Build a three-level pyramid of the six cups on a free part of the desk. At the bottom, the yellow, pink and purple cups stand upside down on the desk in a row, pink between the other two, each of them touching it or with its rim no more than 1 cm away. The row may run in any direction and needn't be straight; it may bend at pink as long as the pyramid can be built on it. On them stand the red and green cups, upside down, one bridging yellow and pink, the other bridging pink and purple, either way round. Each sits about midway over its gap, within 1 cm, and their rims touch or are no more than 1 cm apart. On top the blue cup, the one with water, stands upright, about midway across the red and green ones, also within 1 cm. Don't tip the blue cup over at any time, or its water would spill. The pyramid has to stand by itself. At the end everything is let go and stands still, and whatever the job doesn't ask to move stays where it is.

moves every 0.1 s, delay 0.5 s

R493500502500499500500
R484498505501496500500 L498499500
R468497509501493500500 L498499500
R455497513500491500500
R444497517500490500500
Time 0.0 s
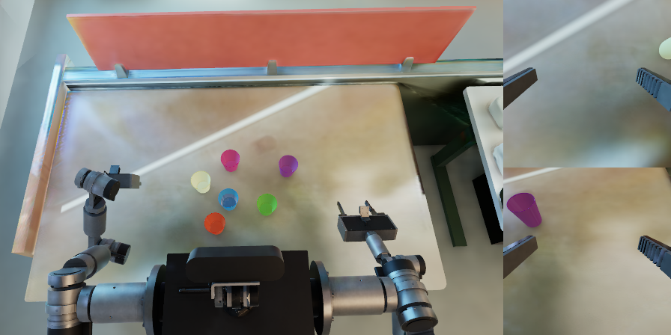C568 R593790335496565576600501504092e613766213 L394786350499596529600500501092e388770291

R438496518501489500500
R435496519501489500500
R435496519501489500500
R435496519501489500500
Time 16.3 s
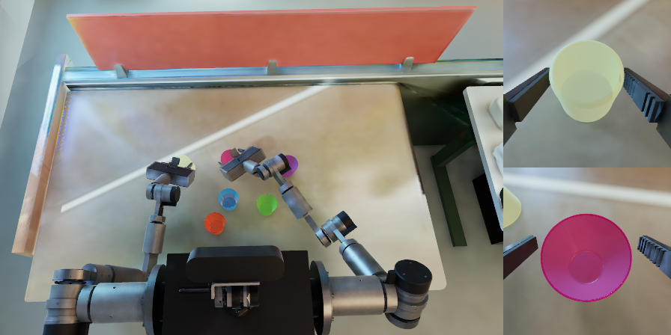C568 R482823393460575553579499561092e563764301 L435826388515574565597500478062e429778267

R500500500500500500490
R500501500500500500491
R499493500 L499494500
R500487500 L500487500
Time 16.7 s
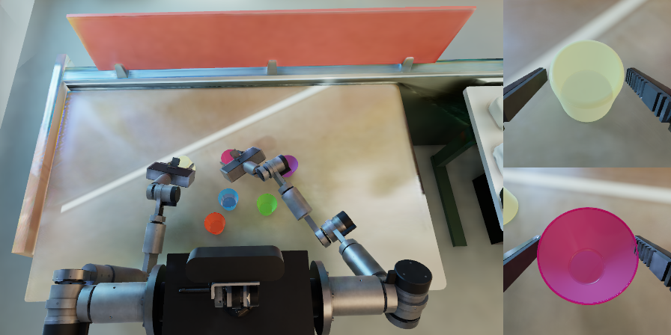C568 R482824394460575553579499561079e562764301 L435827388515575565597500478073e429778267

R501477498499501504490 L503475499500500496500
R502468496498502507490 L505465497501501492500
R506466493495505514490 L511462494501501485500
R508466490492508520490 L517463491501501478500
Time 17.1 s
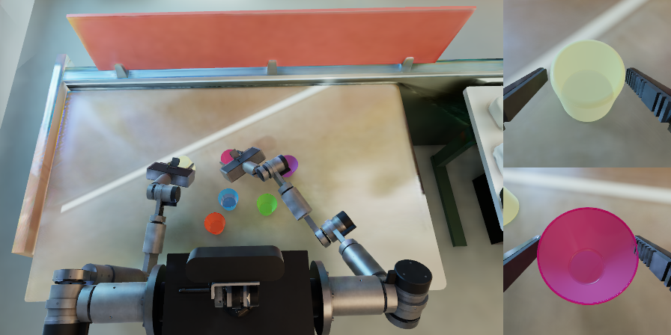C568 R482824393460575553579499561079e563764301 L435827388515575565598500478073e429778268

R511467487491509522490 L521462488501501475508
R511466485491508523490 L523462486502501475508
R512469484491508523490 L524465486502501474500
R512471484491509523490 L524468485501501474500e497503488
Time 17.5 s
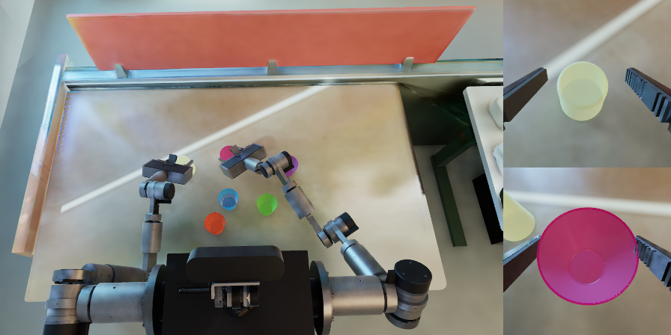C568 R482812392455572552580507560079e565766300 L437815387522572565597491478073e429777268

R511476484491509523490 L524472486501501474500
R511480484491508523490 L523476486501501474500
R512485484491508523490 L523482485501501474500
R512489485491509524490 L523486485501501474500
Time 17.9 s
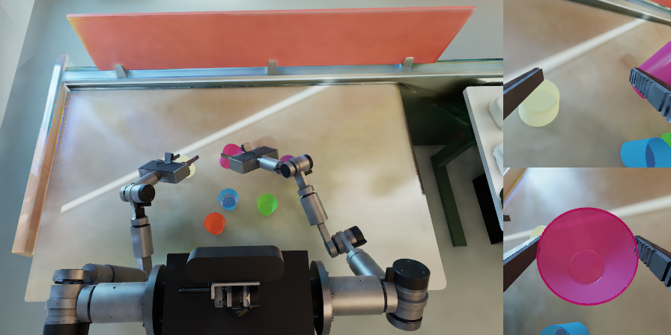C568 R486797387439562550579540546079e571772293 L446799383547557567587458475080e429778267

R512494485491509524490 L523492486501501474500
R511498484491509523490 L524495486501501474500
R511500484491509523490 L526498486501501473500
R511500484491508524490 L529499486501501473500
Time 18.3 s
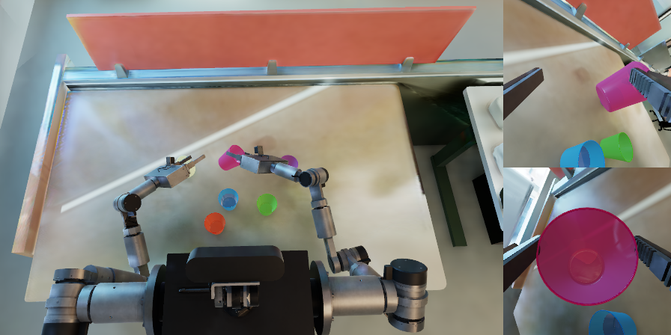C568 R491787380427546550564571529079e573777281 L456787377566533568564429472080e429779260

R511501486491508523490 L525499490500501477500
R510501488491508522490e482494469 L521498493500500481500
R506501492494506516490 L514498496500500489500
R503500495496504510490 L508499499500500495500
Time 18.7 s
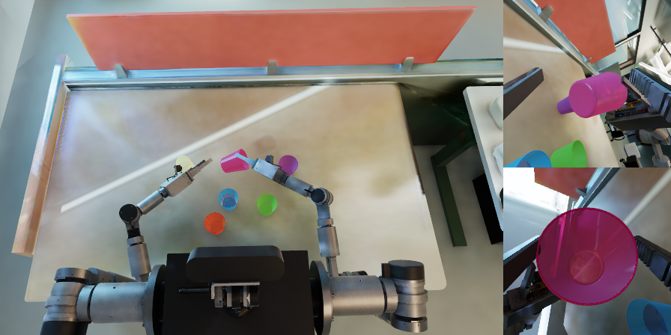C568 R496784374421527556539592511079e573780265 L467783371575503567532411467080e431778253

R501500498498502505490 L503500500
Le496502499
Le496502498
hold
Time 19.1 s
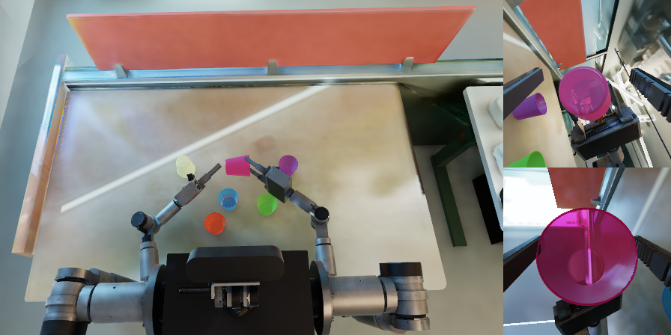C568 R501784369422510562509600496079e569780251 L477783367572479566504406466080e434777251

hold
hold
L507501499500501501500
L514502498
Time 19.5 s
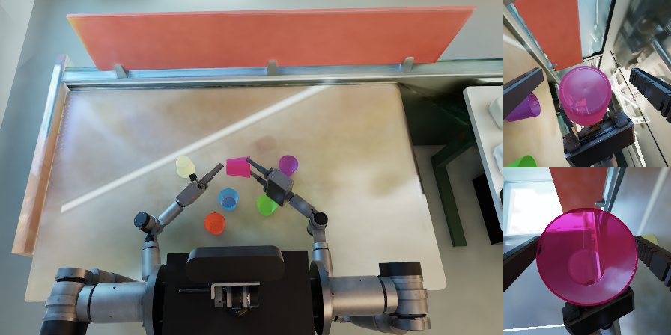C568 R501784368424506564502600493079e566779248 L478783368571476566501406465080e435777251

L519502498500502501500
L522502498
L517501499
L511500500e497502498
L505500500499500500473e494503498
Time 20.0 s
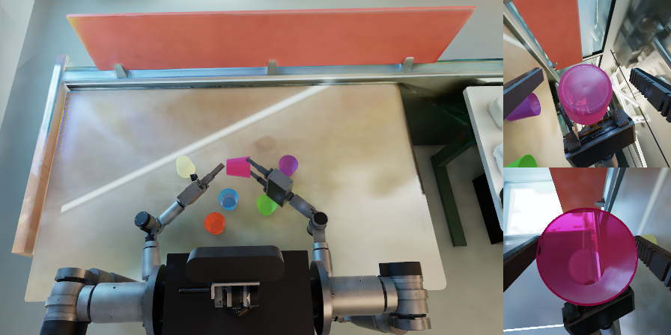C568 R501784368424506564502600493079e566779248 L480783367572477565502406465080e435777251

L501501499499500501473
L500501500500500500482
L500500500500500500491
L500500500500500500491
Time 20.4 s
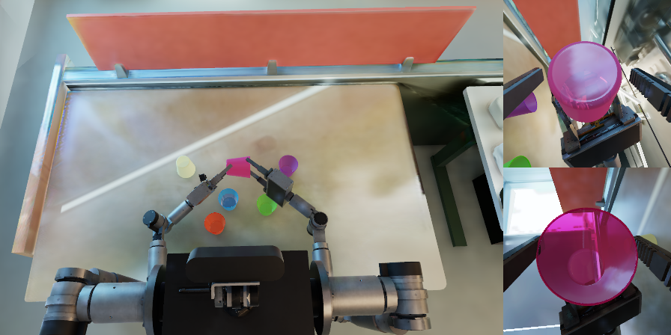C568 R501784368424506564502600493079e566779248 L488783367573477564502406465080e438776251

L500500500500500500491
R501500500500500500514 L499500500
R502499500500500500514 L498500500
R508500500500499499509 L492500500
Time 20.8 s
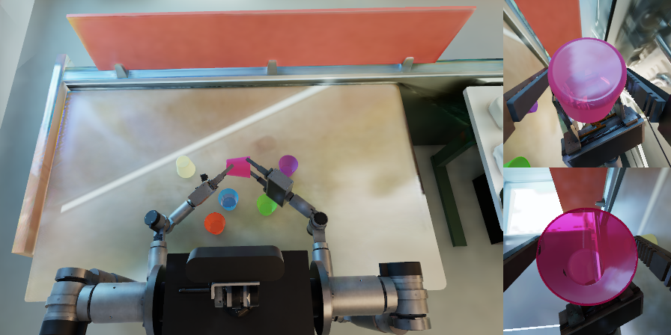C568 R501784368424506564502600493079e566779248 L488784367573478565502406466063e436776251

R515500500 L486500501500500501490
R519501502502499492500 L483501504500500509490
R519501504503498486500 L482501507500501516490e482507498
R521501507504496480500 L482502511501501523490e481507502
